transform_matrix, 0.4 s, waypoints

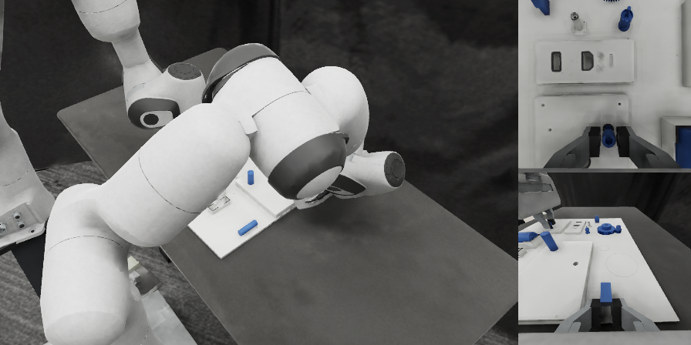R 575 -149 26, -1 71 -70, 100 2 0, 11. L 389 89 33, 0 0 -100, 2 -100 0, 16. Camera -78 -716 922, 45 54 -71, 76 -64 0
right matrix: -0.011 1.000 -0.014 0.575 0.705 0.018 0.709 -0.149 0.710 -0.002 -0.705 0.026; gripper: 0.011
left matrix: 1.000 0.017 0.001 0.389 0.017 -1.000 -0.002 0.089 0.001 0.002 -1.000 0.033; gripper: 0.016

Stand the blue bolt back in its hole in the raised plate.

right matrix: -0.011 1.000 -0.015 0.576 0.705 0.019 0.709 -0.172 0.710 -0.002 -0.705 0.048; gripper: 0.026
left matrix: 1.000 0.016 0.003 0.388 0.016 -1.000 -0.002 0.089 0.003 0.002 -1.000 0.060; gripper: 0.000
